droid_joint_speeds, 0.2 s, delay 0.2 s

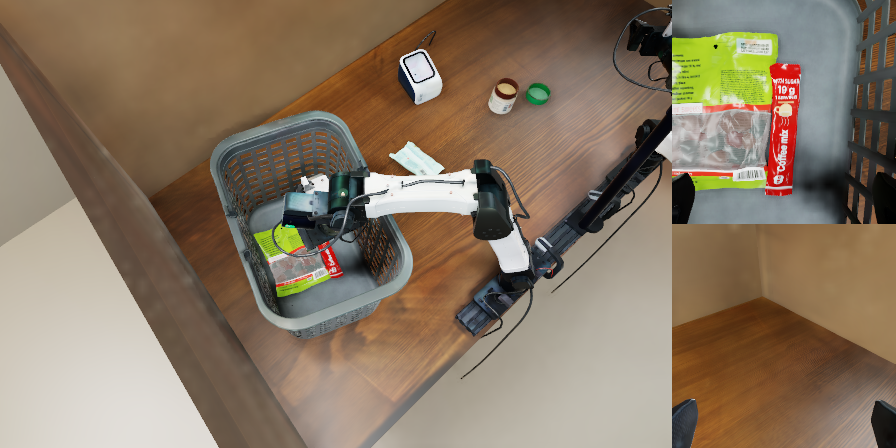R joints -41 27 19 -2 -1 0, 209 -432 243, 74 -65 -18, -66 -75 0, 95. L joints 47 117 110 -73 20 59, 334 527 178, 37 -12 -92, -26 -97 2, 88. Camera -71 844 1190, 35 -30 -89, -65 -76 0

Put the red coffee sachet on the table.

[0.00, 0.00, 0.00, 0.00, 0.00, 0.00, 0.05, -0.08, 0.20, 0.02, -0.02, -0.26, 0.04, 0.26]
